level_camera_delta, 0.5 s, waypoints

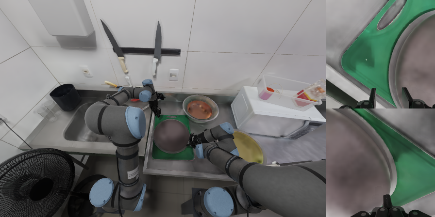R 187 852 387, -62 78 2, 43 37 -82, 0. L -47 842 652, 21 95 -24, 62 -32 -72, 40. Camera 938, 0 76 65, 100 0 0

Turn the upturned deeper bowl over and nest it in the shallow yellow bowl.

R499531497512510510500 L499535498500500500501
